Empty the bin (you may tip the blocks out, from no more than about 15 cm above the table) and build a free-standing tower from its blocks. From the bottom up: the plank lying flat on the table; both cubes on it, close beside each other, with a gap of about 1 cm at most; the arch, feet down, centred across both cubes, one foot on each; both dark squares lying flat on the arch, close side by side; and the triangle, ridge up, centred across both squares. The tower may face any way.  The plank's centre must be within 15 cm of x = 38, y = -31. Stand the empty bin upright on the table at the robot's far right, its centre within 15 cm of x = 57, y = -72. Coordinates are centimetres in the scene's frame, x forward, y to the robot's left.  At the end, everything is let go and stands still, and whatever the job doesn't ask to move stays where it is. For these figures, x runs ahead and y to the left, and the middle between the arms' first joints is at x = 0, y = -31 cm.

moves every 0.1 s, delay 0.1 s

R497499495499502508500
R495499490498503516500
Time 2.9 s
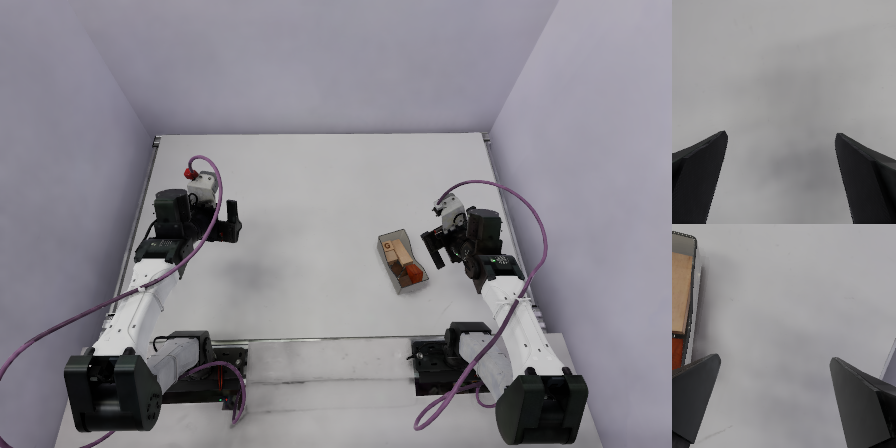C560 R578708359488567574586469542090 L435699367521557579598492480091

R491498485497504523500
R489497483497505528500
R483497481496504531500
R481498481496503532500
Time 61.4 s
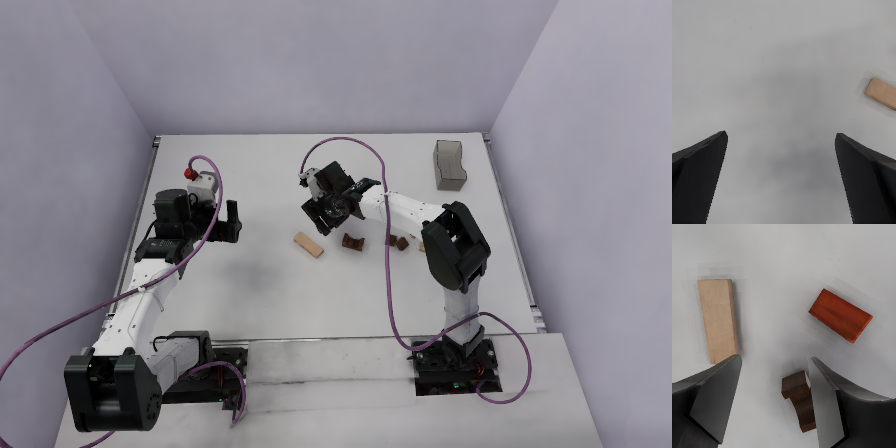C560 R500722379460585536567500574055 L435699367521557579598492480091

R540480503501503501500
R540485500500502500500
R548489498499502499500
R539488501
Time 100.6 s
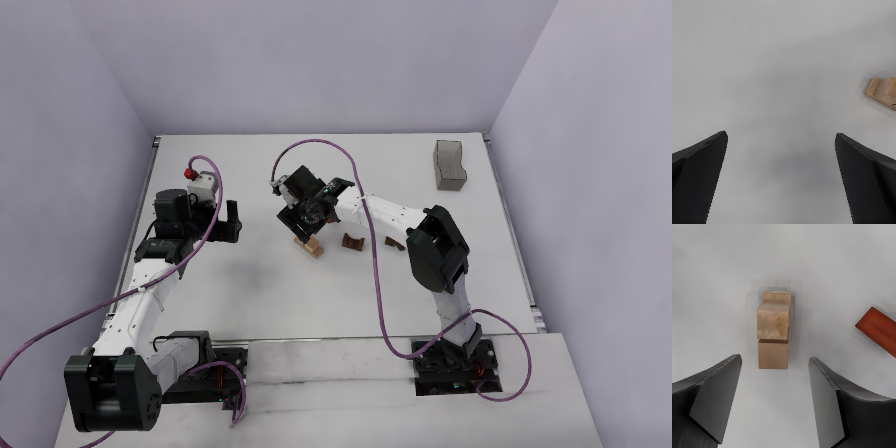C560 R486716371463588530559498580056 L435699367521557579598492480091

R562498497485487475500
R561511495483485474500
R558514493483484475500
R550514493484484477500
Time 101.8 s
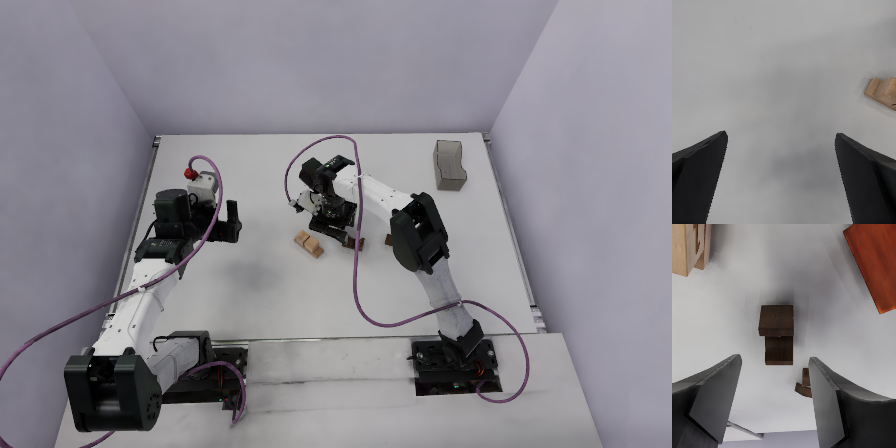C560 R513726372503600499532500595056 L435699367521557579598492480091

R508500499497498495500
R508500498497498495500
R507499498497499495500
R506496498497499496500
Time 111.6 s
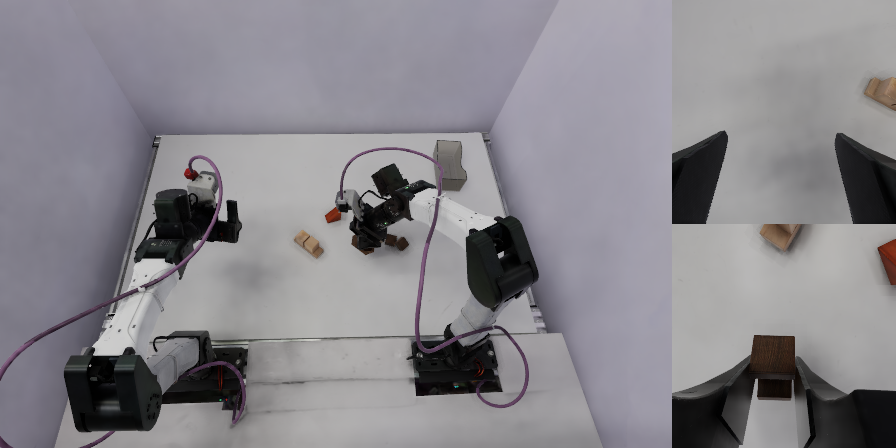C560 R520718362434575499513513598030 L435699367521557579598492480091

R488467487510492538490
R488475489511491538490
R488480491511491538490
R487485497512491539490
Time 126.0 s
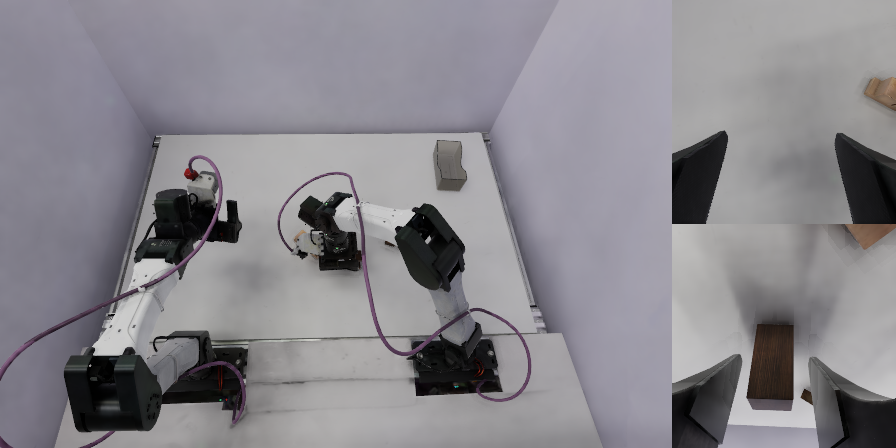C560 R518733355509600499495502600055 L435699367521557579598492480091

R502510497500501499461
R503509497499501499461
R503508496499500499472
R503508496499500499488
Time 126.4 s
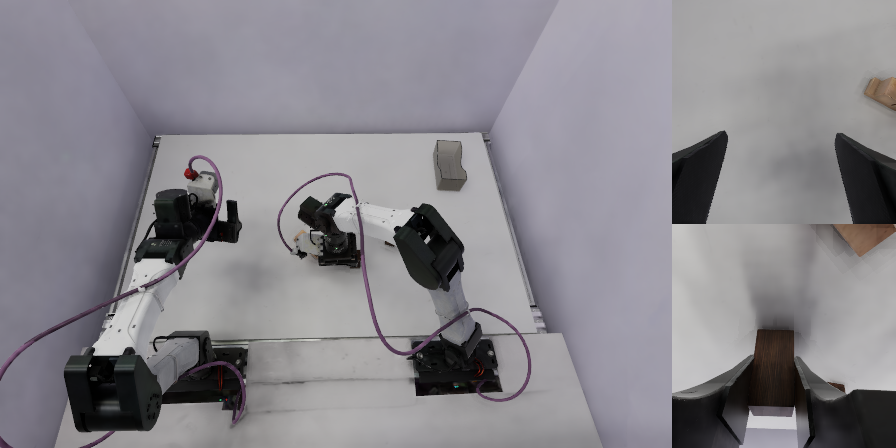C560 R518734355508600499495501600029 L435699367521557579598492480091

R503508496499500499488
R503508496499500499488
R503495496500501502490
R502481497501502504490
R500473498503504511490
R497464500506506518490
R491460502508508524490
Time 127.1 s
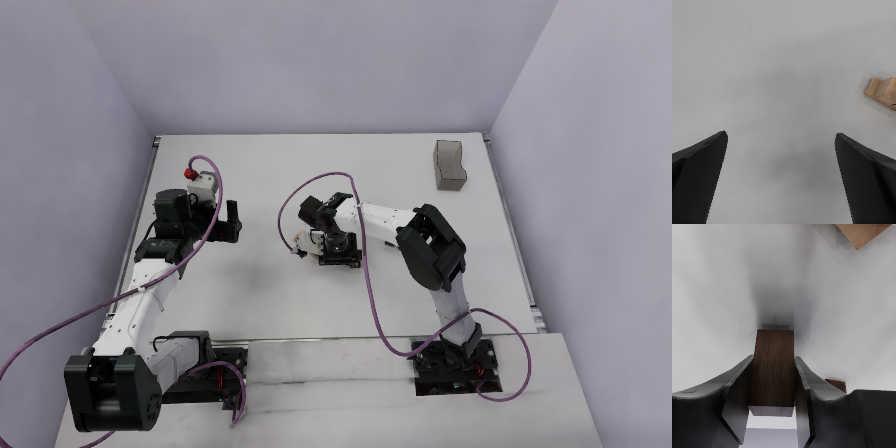C560 R518732355506600500496500600030 L435699367521557579598492480091

R485460506509510528490
R481466510509511529490
R479471511508510529490
R475472512508510530490
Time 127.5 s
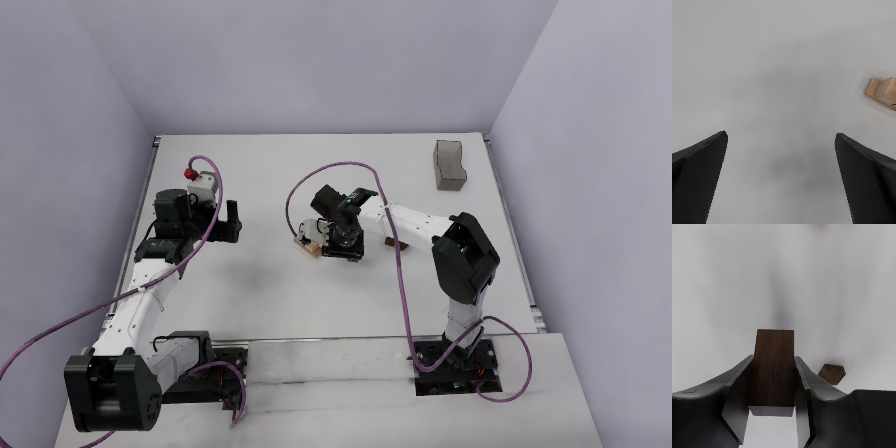C560 R516721355485599509506492600030 L435699367521557579598492480091

R472471514509510531490
R469469516510510532490
R468468517511510532490
R466468519512510532490
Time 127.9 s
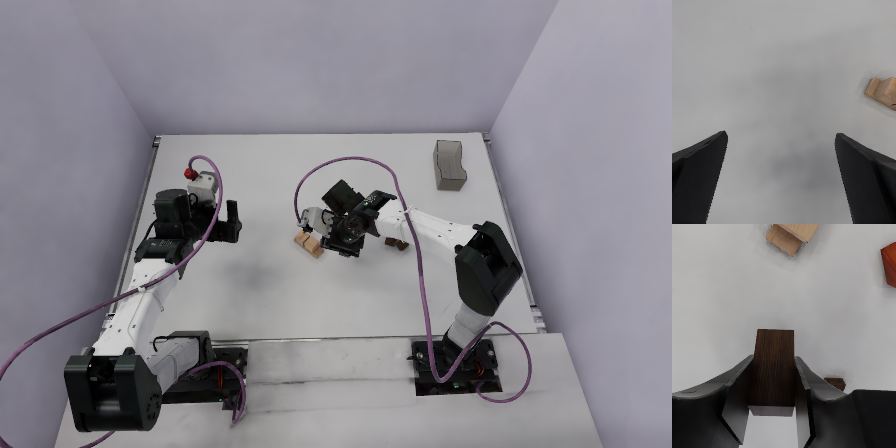C560 R511716357465592517517488598030 L435699367521557579598492480091

R465468520512510533490
R464468522512510533490
R462467523513510534490
R461465524513510535490
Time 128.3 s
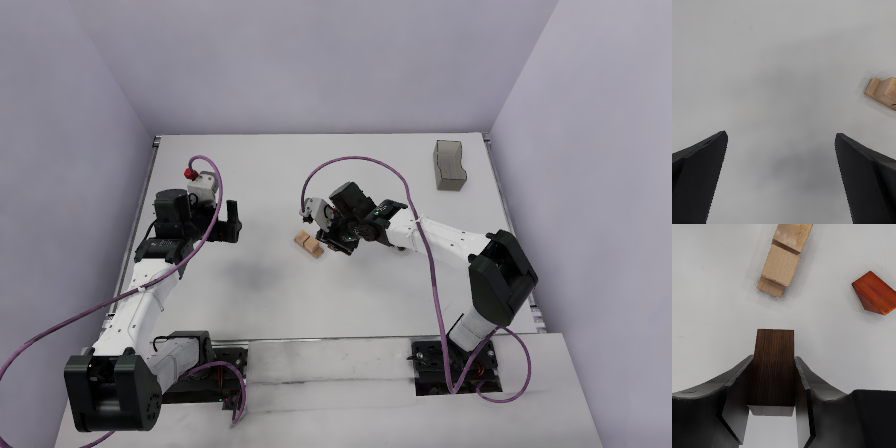C560 R504713359448581528530487594030 L435699367521557579598492480091

R460464524514509535490
R459463524515509536490
R457462524516509536490
R458466524516509536490
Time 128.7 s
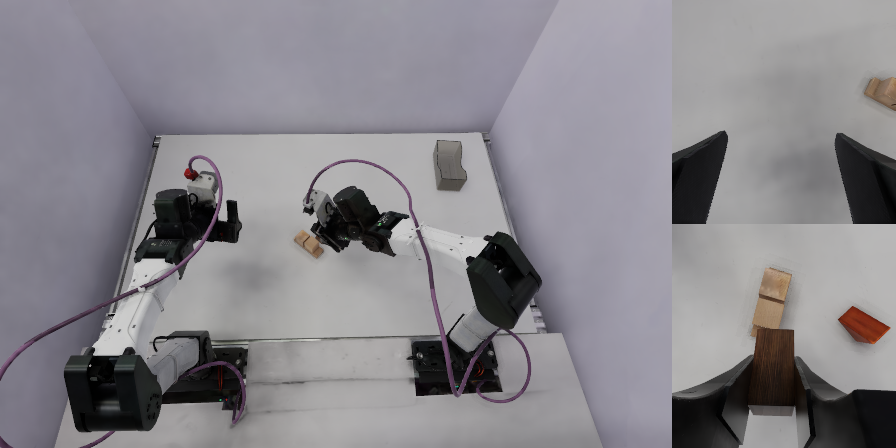C560 R496712364435565540543489589030 L435699367521557579598492480091

R458470524517509536490
R464482522516510535490
R472489519515510533490
R479484516514508528490
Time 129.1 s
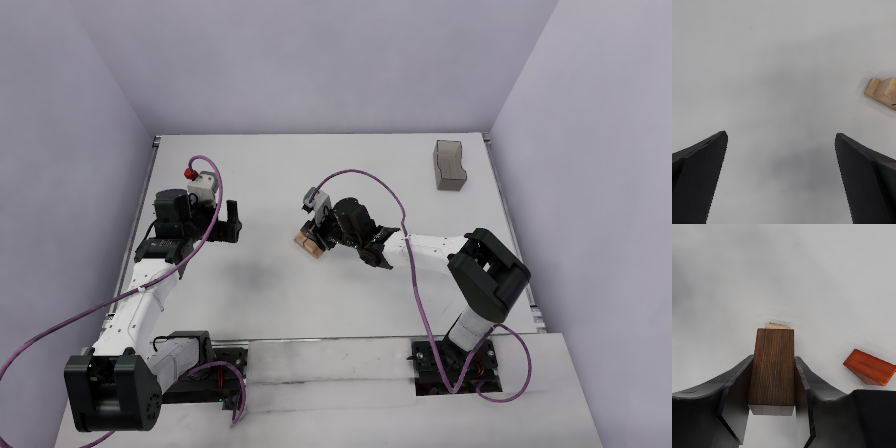C560 R487713368425544550553493585030 L435699367521557579598492480091

R484476515514507526490
R487470513514505523490
R491473510513504520490
R494480506511503517490
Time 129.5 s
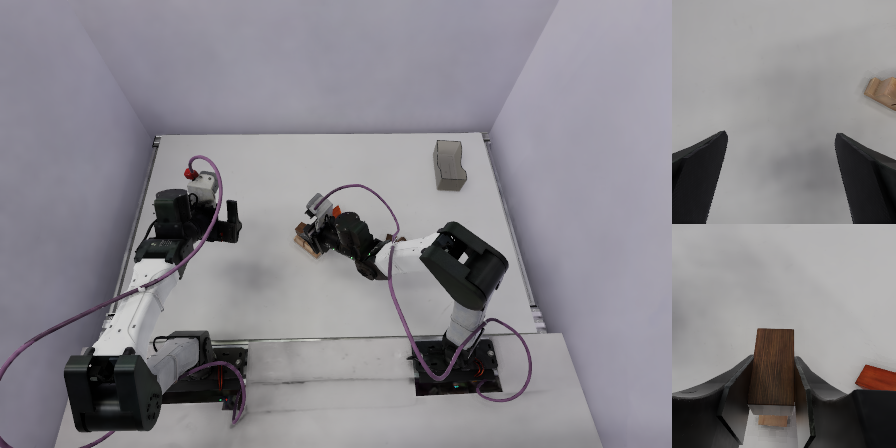C560 R483717370423529557559497581030 L435699367521557579598492480091

R495483505509503515490
R495483504509503514490
R496484504509502514490
R497482503508502512490
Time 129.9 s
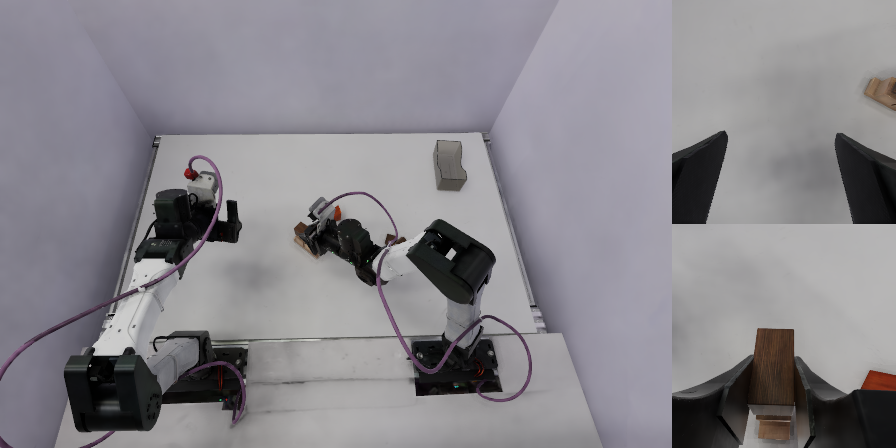C560 R483718371423522560561499579030 L435699367521557579598492480091

R498481502507501510490
R498478502507501509490
R498477502507501509490
R498480501506500508490
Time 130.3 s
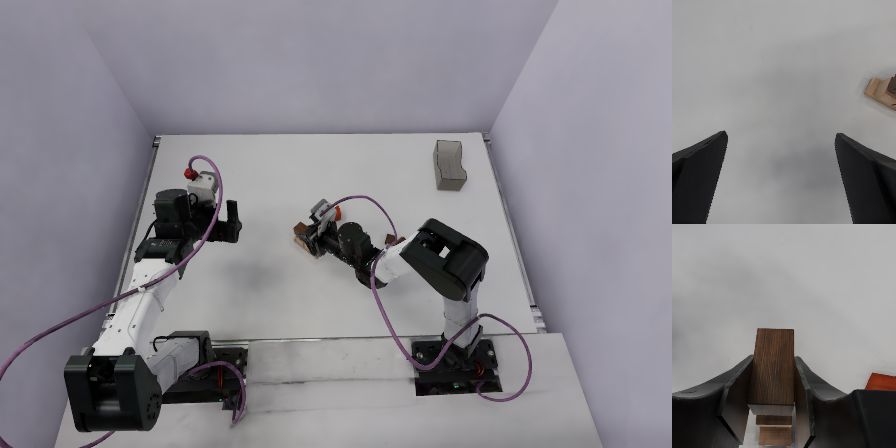C560 R482719371423518561562499578030 L435699367521557579598492480091

R499482501505500507490
R499484500505500506490
R499485500505500506490
R500484500505500506490
R500484500505500506490
R500485500505500506490
R499484500505500506490
R499484501505500506490
R499484501505500506490
R499484501505500506490
R499484501505500506490
R499484501505500506490
R499484500505500506490
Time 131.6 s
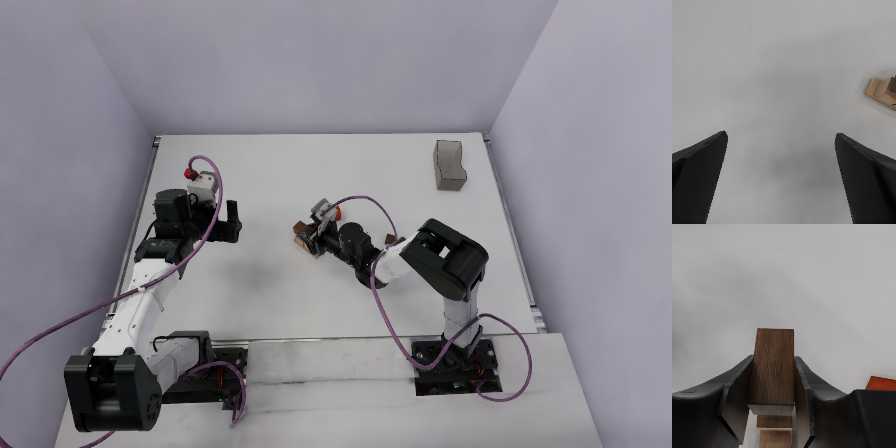C560 R482718372423517561562500578030 L435699367521557579598492480091

R499485500505500505490
R499488500504500504490
R499488501503500504490
R499489501503500504490
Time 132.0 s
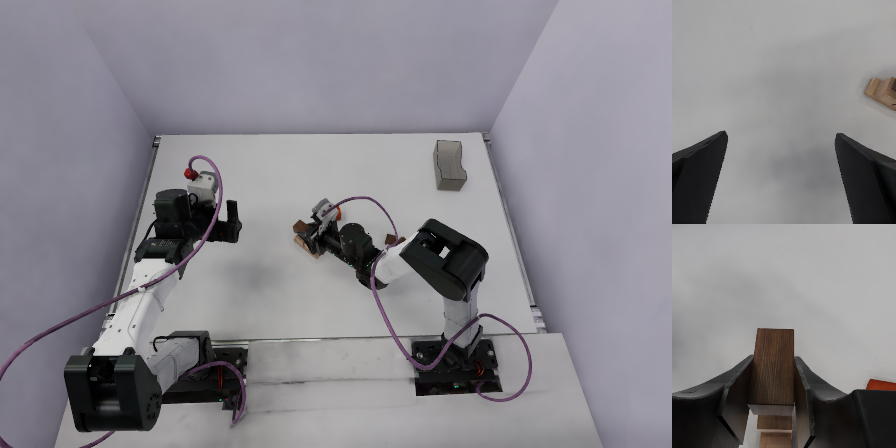C560 R482717372423514562562500578030 L435699367521557579598492480091

R499489501503500503490
R499489501503500503490
R499490501503500503490
R499490501503500503490
R501494500503500503490
R503499499503500503490
R503499499503500503490
R503501499503500502490
R502499500503500503490
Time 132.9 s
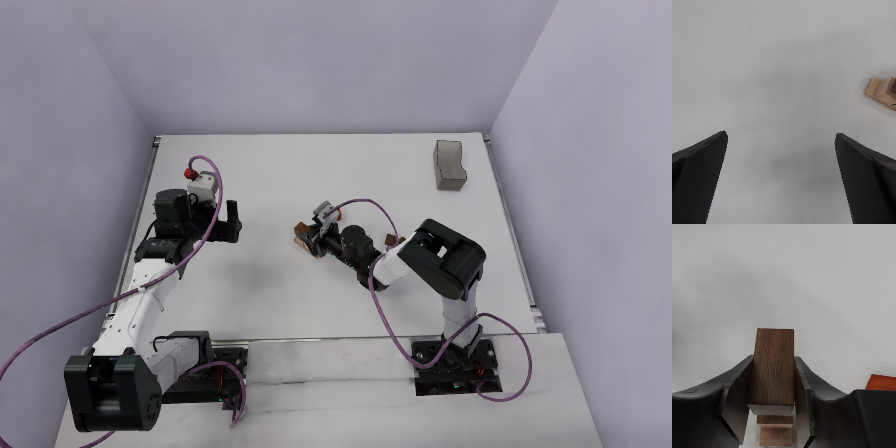C560 R483719371423515561562500578030 L435699367521557579598492480091

R501497500503500503490
R501499501503500503490
R501499501503500503490
R501499501503500504490
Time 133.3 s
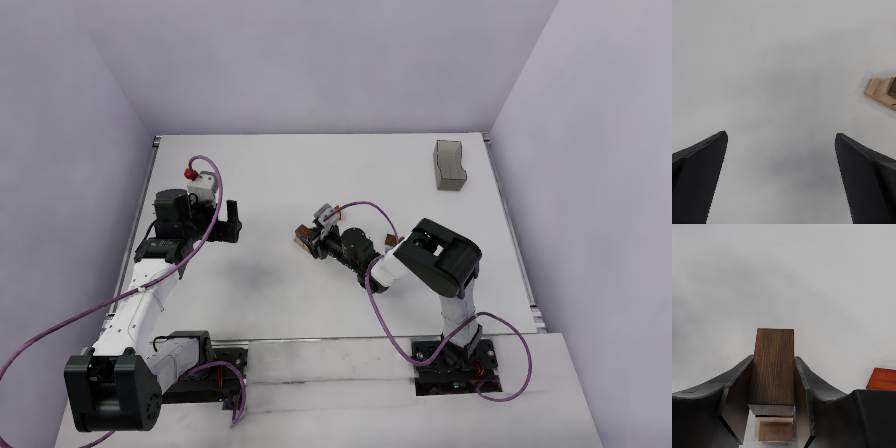C560 R483721371423515561562500578030 L435699367521557579598492480091

R501498501503500503490
R501498500503500503490
R501498500
R501498500
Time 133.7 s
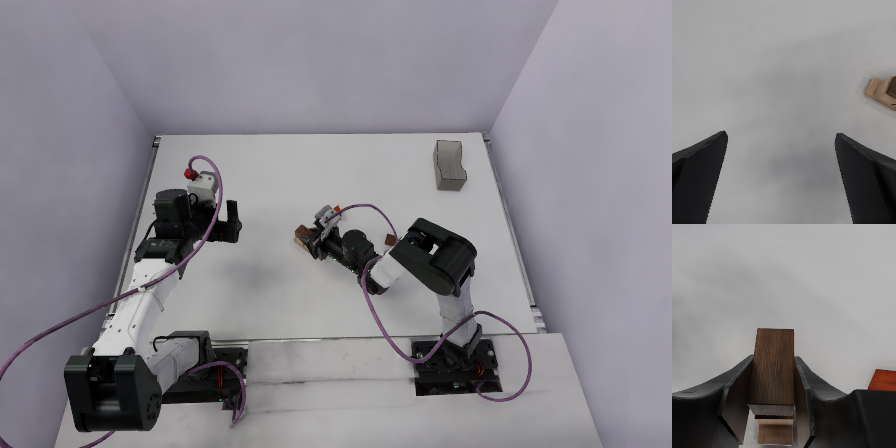C560 R483722371422513562562500578030 L435699367521557579598492480091

R501498501
R501498500
R501498500
R501498500
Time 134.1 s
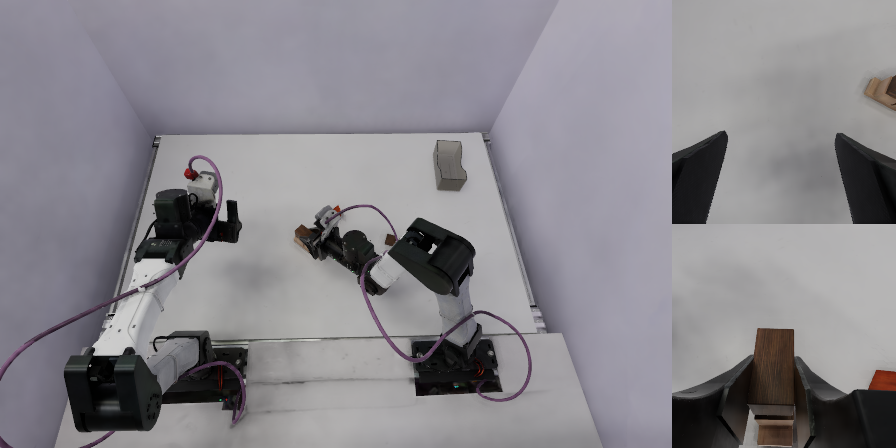C560 R483722371422512562562500578030 L435699367521557579598492480091

R501498500
R502498500
R501498500
R501498501
R500497501
R501498501
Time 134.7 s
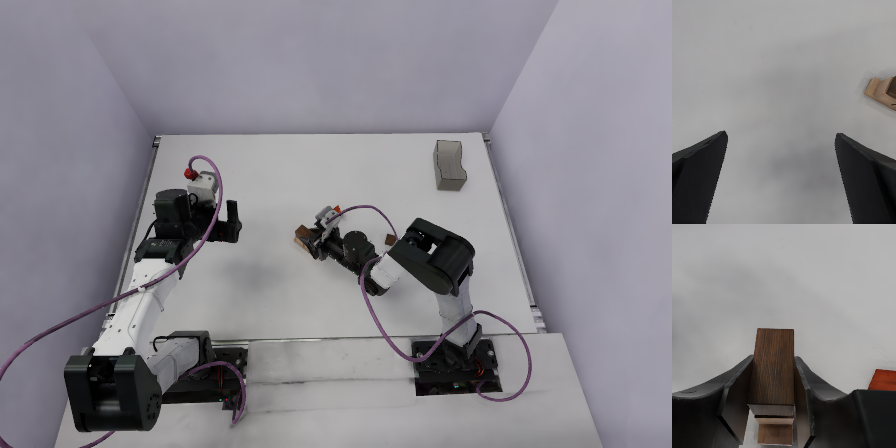C560 R483722371422512562562500578030 L435699367521557579598492480091

R500498501
R501497501
R500498501
R500498501
R500498501
R500498501
R500498501
R500498500
R500498500
R500498500
R500498501
R500498500
R500498500500500500527
R500498500500500500527
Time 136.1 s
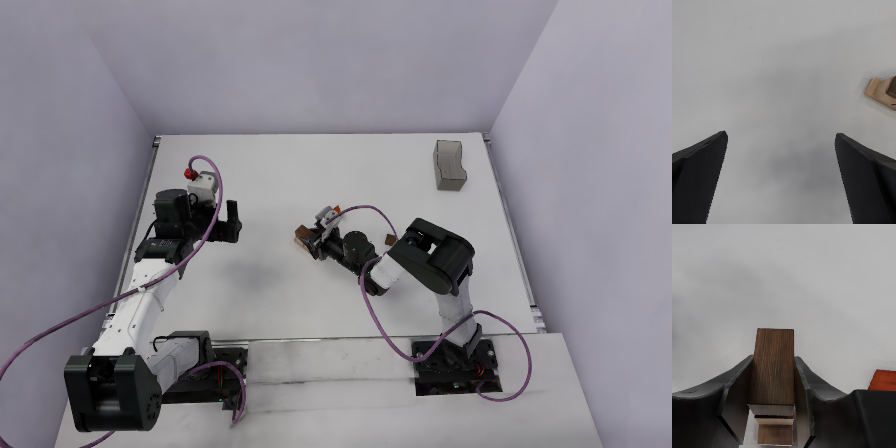C560 R483722371422512562562500578031 L435699367521557579598492480091

R500498500500500500523
R500498500
R500498500
R500498500
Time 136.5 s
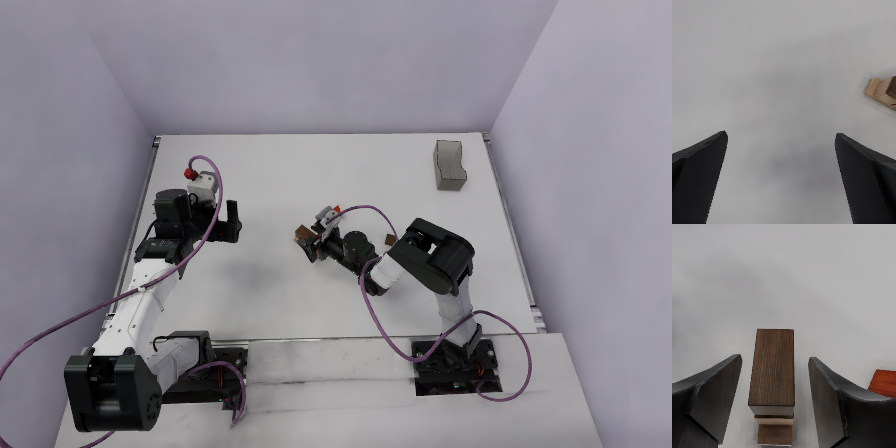C560 R483722371422512562562500578055 L435699367521557579598492480091

R500498500
R500481500
R500463500
R503443500
R505428501
R519448502499500498500
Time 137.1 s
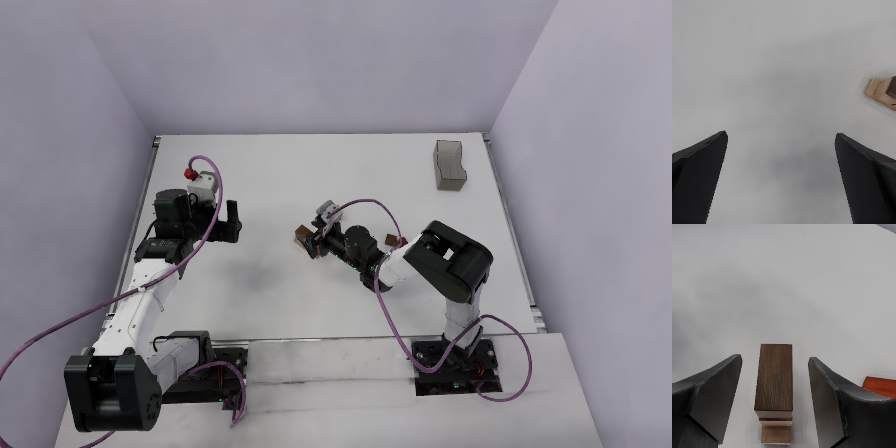C560 R484711370422510562562500578055 L435699367521557579598492480091

R530473503496500495500
R542496504494501493500
R547511502492500492500
R548517496492499492500
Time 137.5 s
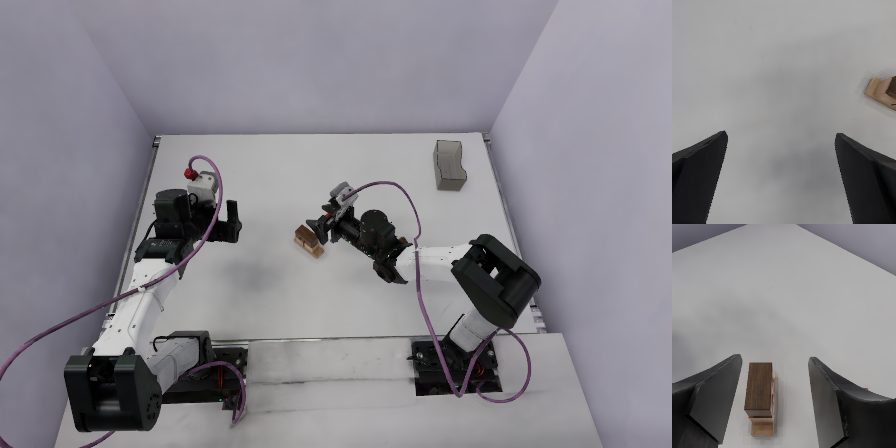C560 R493697372424510564564500577055 L435699367521557579598492480091

R546513495494498493500
R545511495495497494500
R545511495495497494500
R545512495495497495500
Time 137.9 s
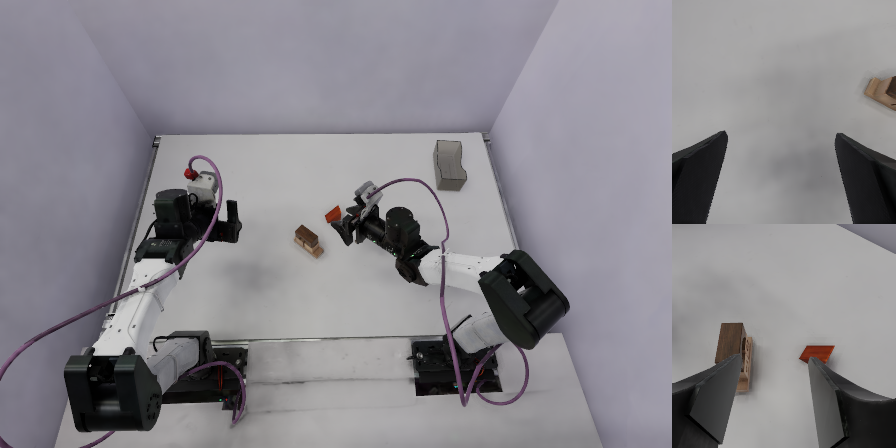C560 R508700372426517565566501575055 L435699367521557579598492480091

R544515493495496495500
R543517492495496495500
R542517492494495495500
R540518492494495495500
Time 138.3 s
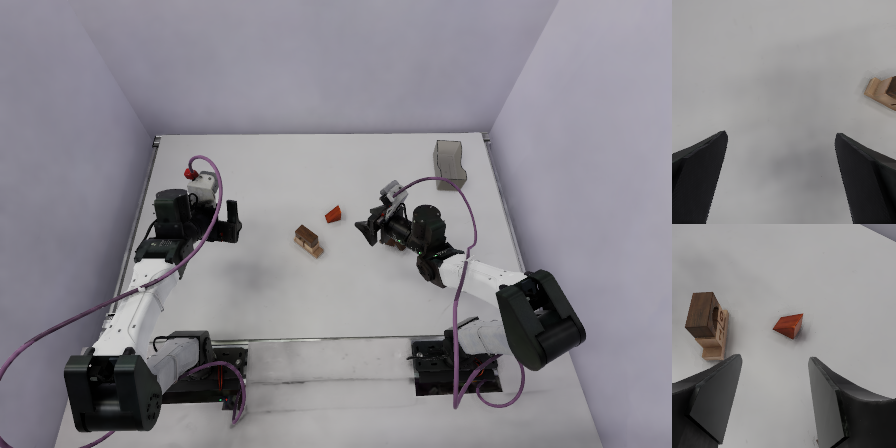C560 R524702373428521566568501573055 L435699367521557579598492480091

R540519491494495495500
R539522490494495495500
R538527489494495495500
R535528489494494496500
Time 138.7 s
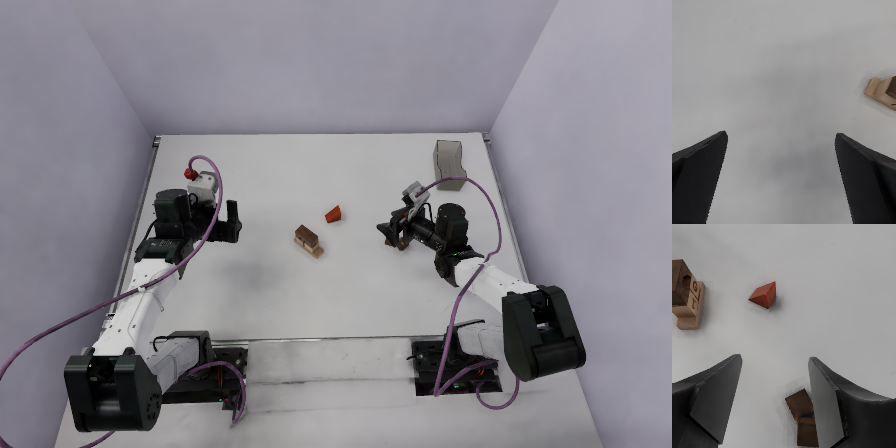C560 R539706374430526567569502572055 L435699367521557579598492480091

R531528489495494497500
R520523490495493498500
R511526490495493498500
R504526490496494499500
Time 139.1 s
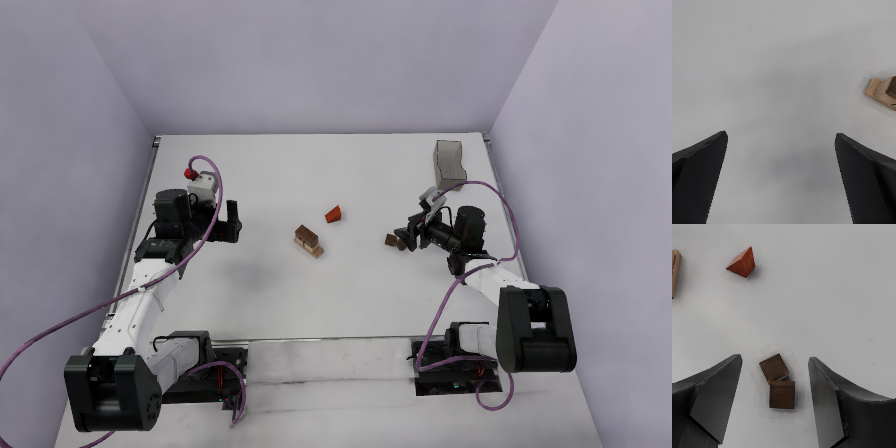C560 R550712373431531566570501572055 L435699367521557579598492480091

R503527491496495499500
R503523493498497500500
R503515498500497500500
R503510500502497500500
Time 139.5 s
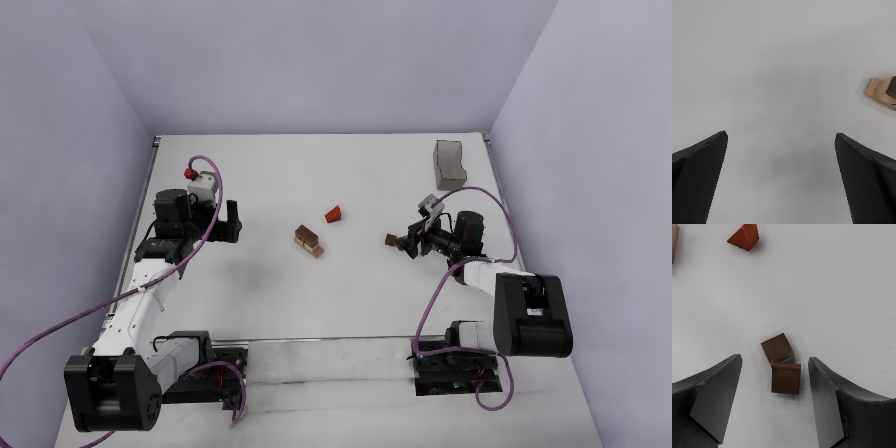C560 R551720371430535562568504573055 L435699367521557579598492480091

R503508500501497500500
R502508499
R502509498
R501510497
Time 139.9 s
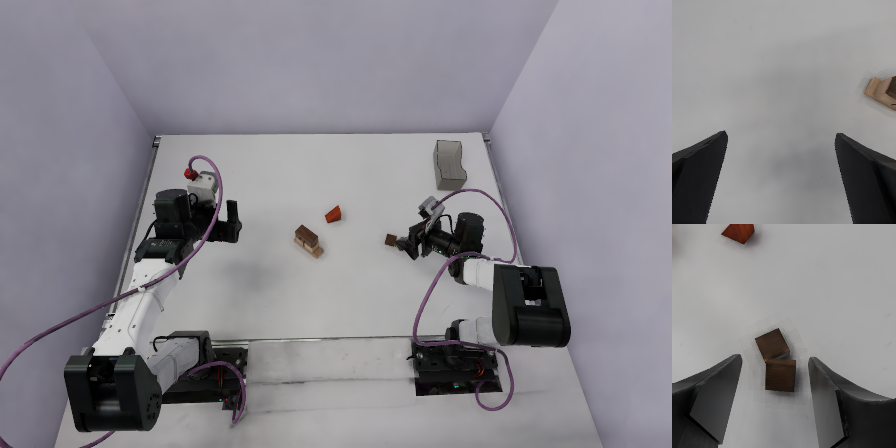C560 R552722372430535562568503574055 L435699367521557579598492480091

R501508497
R500504497
R500501498
R500501498
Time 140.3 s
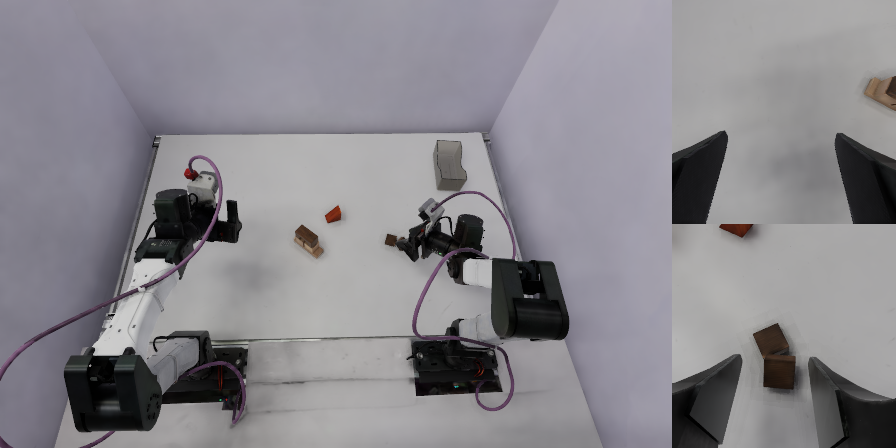C560 R552724371430535562568503574055 L435699367521557579598492480091

R499502497
R499502497
R499502497
R499502497
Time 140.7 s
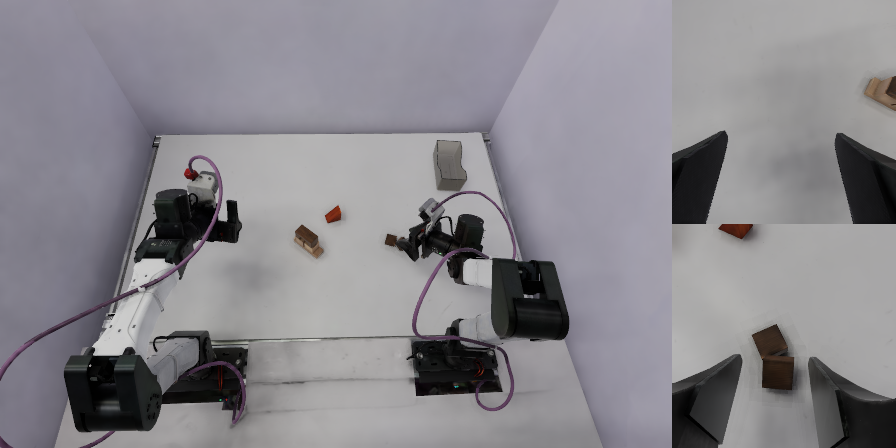C560 R553724372430535562567503574055 L435699367521557579598492480091

R499502497
R499502497
R499502497
R499502497
R499502497
R499502498
R500502498
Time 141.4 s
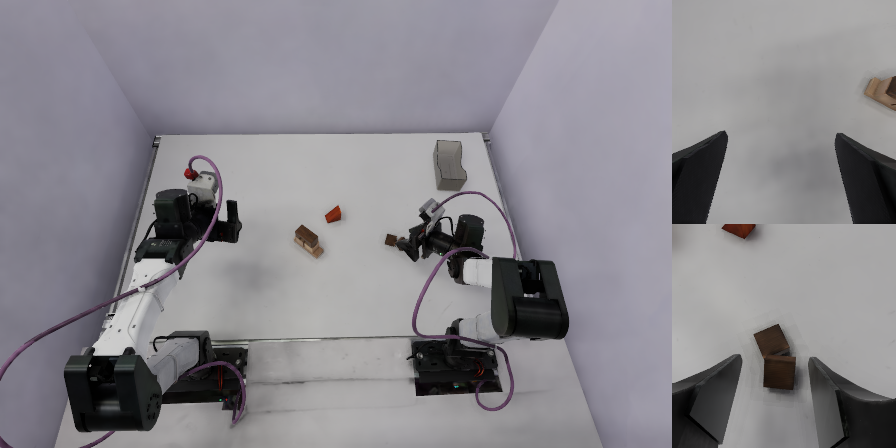C560 R552724371429535561566503575055 L435699367521557579598492480091

R500502499
hold
hold
hold
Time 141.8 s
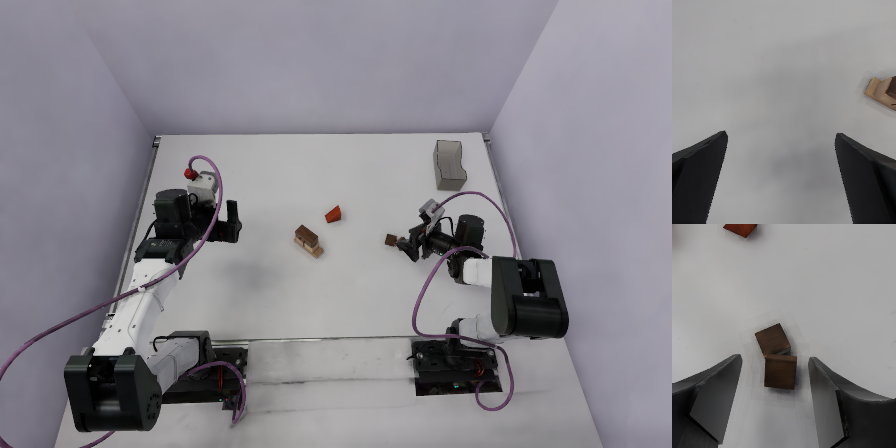C560 R552724371429535561566504575055 L435699367521557579598492480091

hold
R502508499500504498500
R504514500500507497500
R505517501500509497500
R505514504501508497500
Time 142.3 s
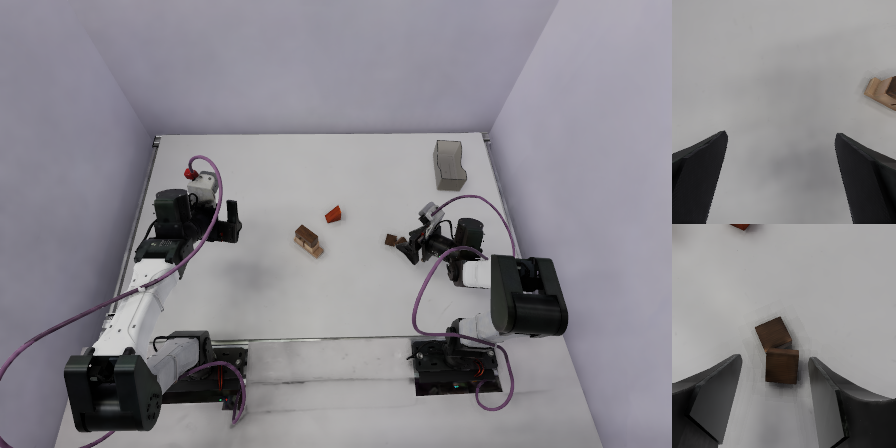C560 R553727370431536562568504573055 L435699367521557579598492480091

R503509507502506498500
R502505507503504499500
R501504507502504499500
R500505505502503500500
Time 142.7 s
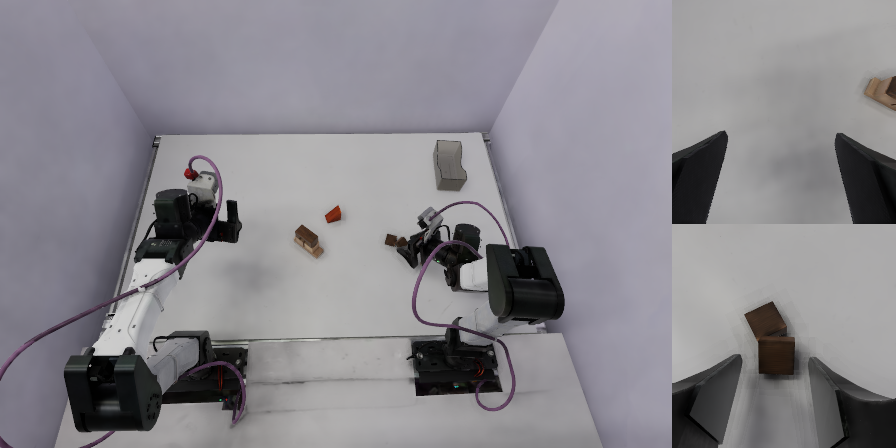C560 R554732370434537565571502571055 L435699367521557579598492480091

R500505505502503500500
R499505504
R499501504
R499497505
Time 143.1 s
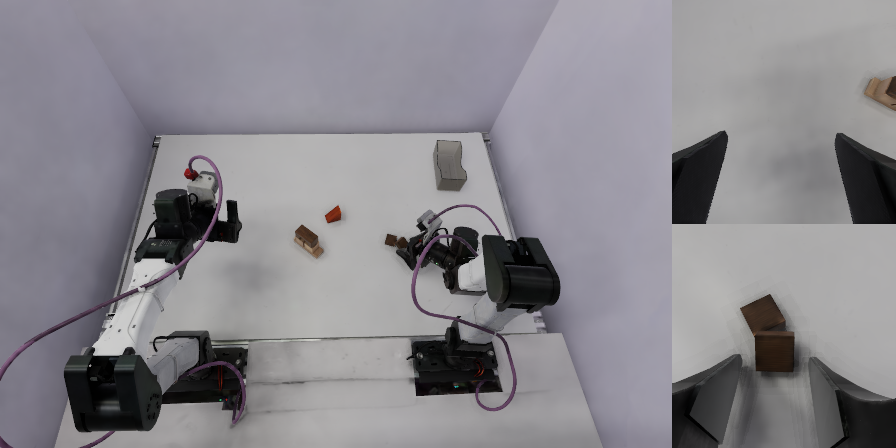C560 R555734370435537566571502570055 L435699367521557579598492480091

R499496504
R499498503
R499499502
R499499502
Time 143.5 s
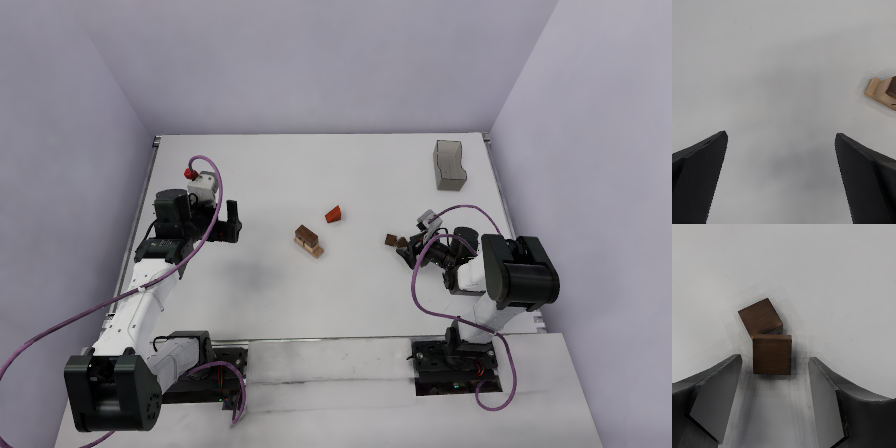C560 R555734371435536567572501570055 L435699367521557579598492480091

R499500502
R499500502
R499500502
hold
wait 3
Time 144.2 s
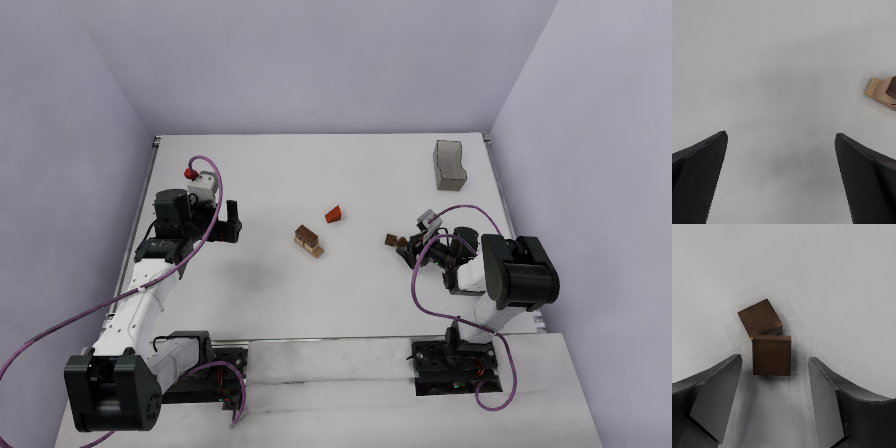C560 R554734371435536567572500570055 L435699367521557579598492480091

hold
hold
hold
R500499501500500500462
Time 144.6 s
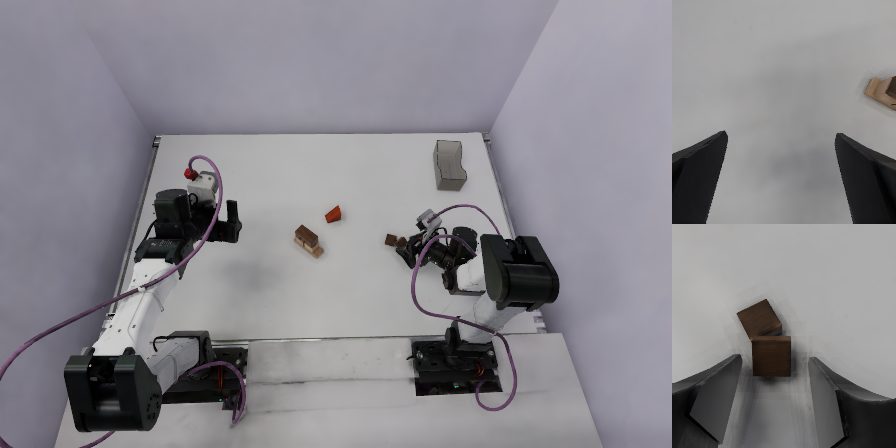C560 R554734371436536568573501568055 L435699367521557579598492480091

R500499500500499500462
R500499500500499500472
R500499500500499500488
R500499500500499500488
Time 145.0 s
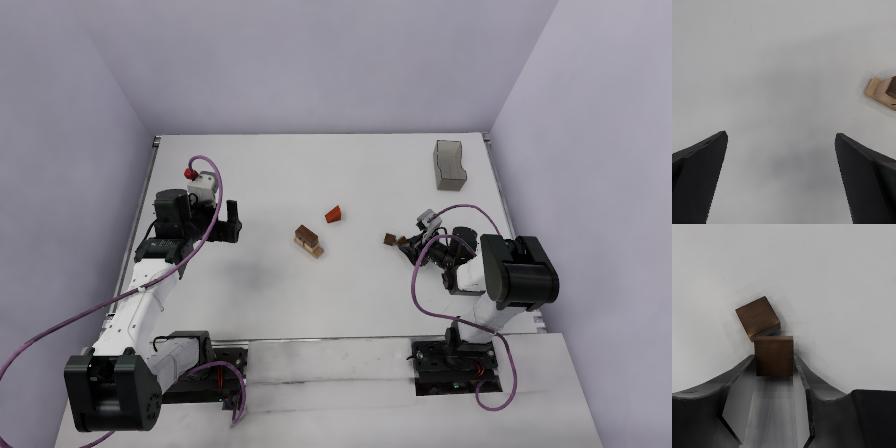C560 R554734371436536568573501568029 L435699367521557579598492480091

R499499500500499500488
R499482500500499499490
R499464500499499498490
R486447501496498495490
R475439504493497492490
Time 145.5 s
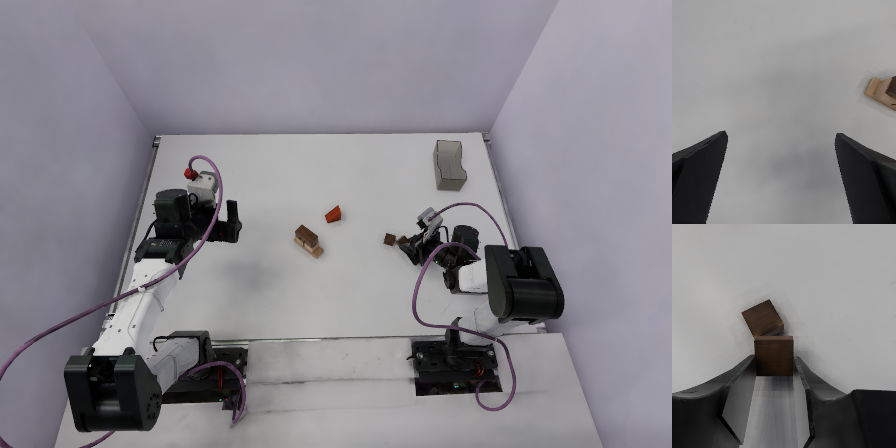C560 R554728371436536568573500568029 L435699367521557579598492480091

R459453498486497490490
R455473491479499488490
R460491488477502488490
R468495491480504487490
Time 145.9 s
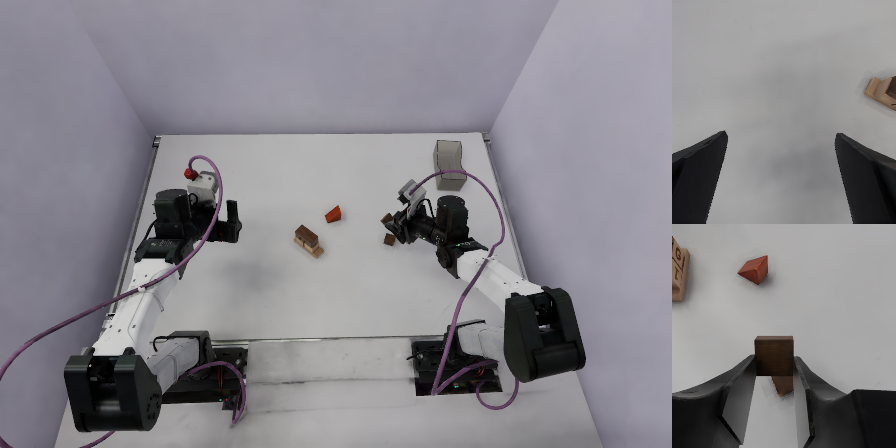C560 R538707373433541562566495575029 L435699367521557579598492480091

R473494496483506488490
R486497498488506491490
R483493500491505492490
R478490500492503492490
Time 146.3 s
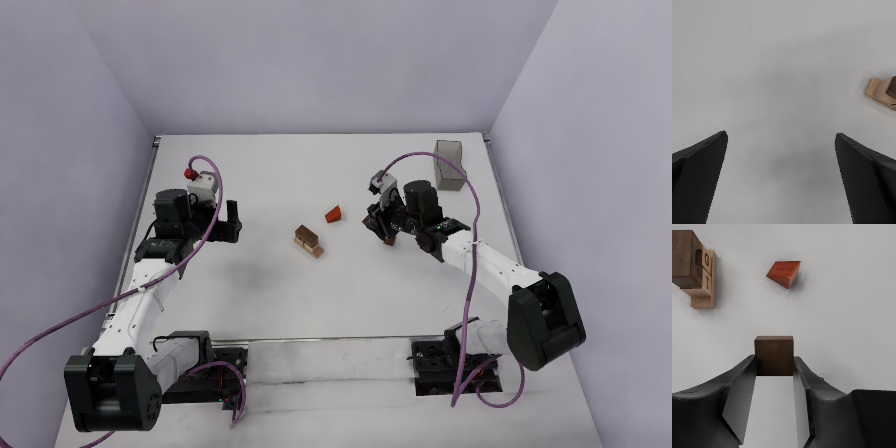C560 R527705371437555555566499575029 L435699367521557579598492480091

R467484502492502491490
R474485502495501494490
R476487501494502493490
R477491500493502492490
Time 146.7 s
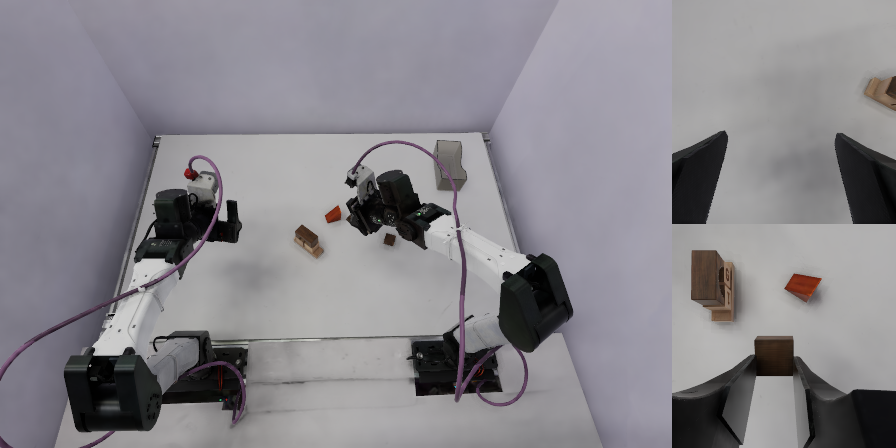C560 R516702371440562551565499576029 L435699367521557579598492480091

R466487502493501492490
R474489500495500494490
R475491499494501494490
R475493500494502492490
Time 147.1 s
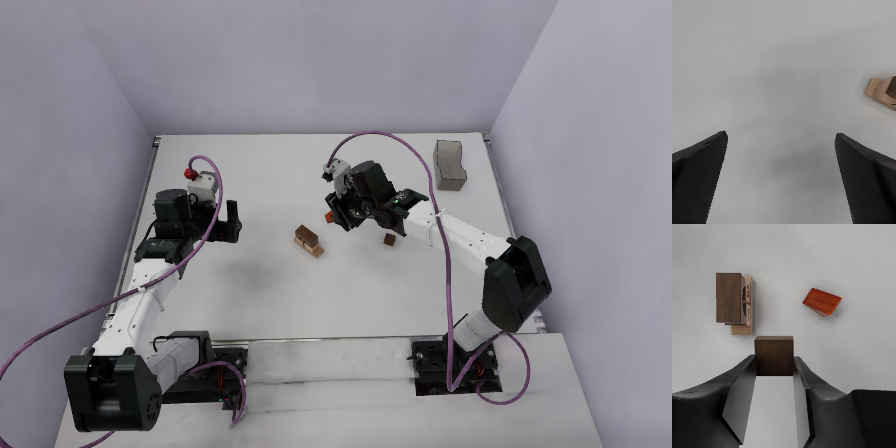C560 R505700371443568546563500577029 L435699367521557579598492480091

R465491503493501492490
R474493500495501493490
R476498497494500493490
R478502497494501492490
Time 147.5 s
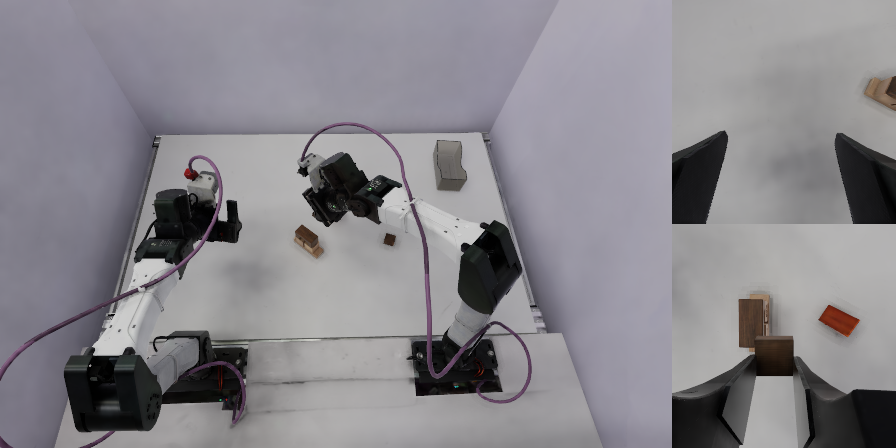C560 R494699372447573542563500578029 L435699367521557579598492480091

R470502501494501492490
R476502500495501493490
R486509496495500494490
R498511497496501494490
